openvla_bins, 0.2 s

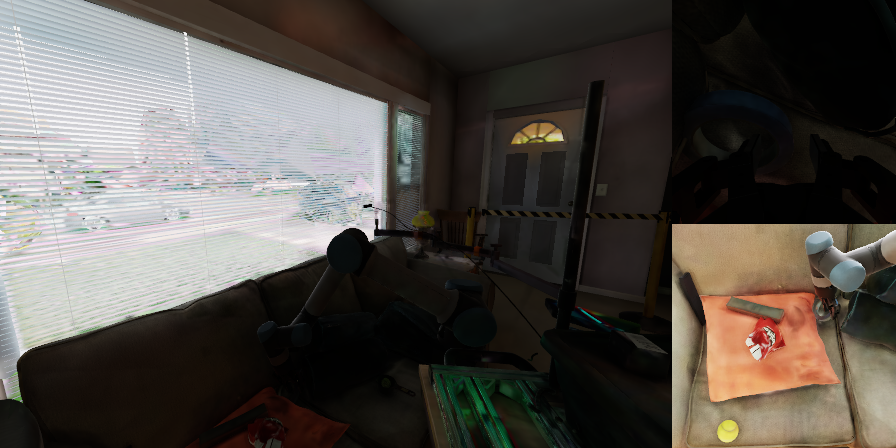R -164 658 1084, 32 91 26, 91 -22 -35, 44. Camera 905, -1 -99 -17

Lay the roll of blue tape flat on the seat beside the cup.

128 128 128 128 128 128 133
